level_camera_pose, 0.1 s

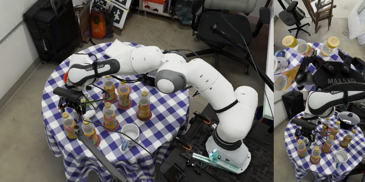R -342 1128 690, -21 77 -61, -94 2 35, 84. Camera 1276, 0 79 61, 100 0 0
R414782422479577439406502535084

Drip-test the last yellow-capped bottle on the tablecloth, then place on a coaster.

R412789418477577440407500536083
